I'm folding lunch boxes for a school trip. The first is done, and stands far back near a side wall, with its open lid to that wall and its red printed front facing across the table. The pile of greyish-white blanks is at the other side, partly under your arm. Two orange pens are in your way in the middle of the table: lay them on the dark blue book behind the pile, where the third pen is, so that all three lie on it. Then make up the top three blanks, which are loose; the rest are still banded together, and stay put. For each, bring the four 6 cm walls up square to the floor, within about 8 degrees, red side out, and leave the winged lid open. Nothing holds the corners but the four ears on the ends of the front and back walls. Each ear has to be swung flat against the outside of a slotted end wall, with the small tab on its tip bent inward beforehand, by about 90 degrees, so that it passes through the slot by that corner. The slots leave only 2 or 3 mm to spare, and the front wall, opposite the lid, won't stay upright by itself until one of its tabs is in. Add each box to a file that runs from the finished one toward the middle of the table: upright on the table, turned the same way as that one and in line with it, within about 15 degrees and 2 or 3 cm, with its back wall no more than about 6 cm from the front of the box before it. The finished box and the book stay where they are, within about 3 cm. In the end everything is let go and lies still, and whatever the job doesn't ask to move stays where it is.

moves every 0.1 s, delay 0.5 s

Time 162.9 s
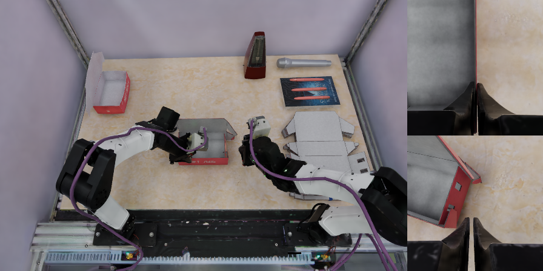C561 R524722362468550580595518527004 L480733355563577497497498400002

R492491515505505506500
R492491514505505506500
R494489513505505506500
R497488510505505506500
R498487509505505506500
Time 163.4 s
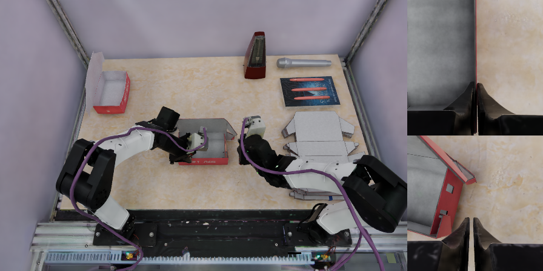C561 R523727364473554579596516522004 L480733355563577497497498400002

R499488509504505505500
R499488508504504505500
R500489507504504504500
R500492505503503503500
R501495503502502502500
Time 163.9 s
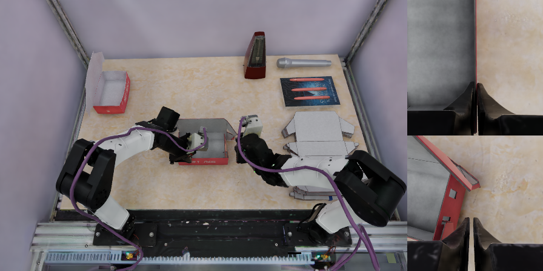C561 R521727366472554580596516523004 L480733355563577497497498400002

R500497501
hold
hold
hold
R500500499500499500529
